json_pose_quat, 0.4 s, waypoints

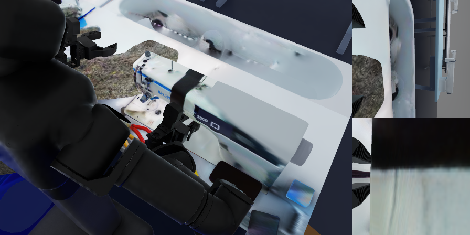R 391 -226 37, 92 -8 -38, -8 -100 0, 30. L 478 221 116, 95 -15 -27, -15 -99 3, 94. Camera -146 -502 908, 47 31 -82, 55 -83 0
{"right": {"position": [0.391, -0.226, 0.037], "rotation": [0.023, 0.829, -0.036, 0.558], "gripper": 0.030}, "left": {"position": [0.478, 0.221, 0.116], "rotation": [0.057, 0.796, -0.053, 0.601], "gripper": 0.094}}

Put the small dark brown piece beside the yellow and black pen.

{"right": {"position": [0.388, -0.225, 0.017], "rotation": [0.022, 0.829, -0.035, 0.557]}}
